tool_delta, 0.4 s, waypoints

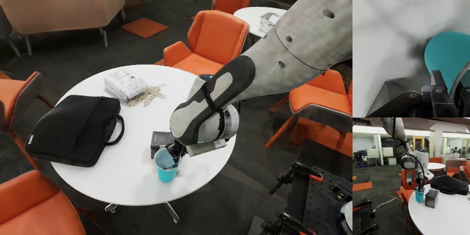R 47 648 421, -19 98 -11, -86 -22 -46, 9. Camera 739, 5 71 70, 100 -7 0

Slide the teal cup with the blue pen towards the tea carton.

R500500499500501500501
